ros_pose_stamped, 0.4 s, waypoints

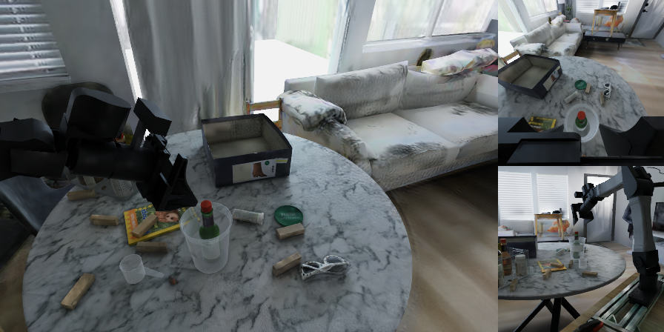R 485 -185 234, 80 -31 -51, -36 -93 0, 73. Camera 234 -519 572, 67 47 -57, 58 -81 0
pose: {position: {x: 0.4851, y: -0.1850, z: 0.2340}, orientation: {x: 0.854, y: -0.157, z: 0.488, w: 0.091}}
gripper: {position: 0.0734}

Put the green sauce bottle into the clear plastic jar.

pose: {position: {x: 0.4851, y: -0.1850, z: 0.2360}, orientation: {x: 0.853, y: -0.157, z: 0.490, w: 0.090}}
gripper: {position: 0.0736}
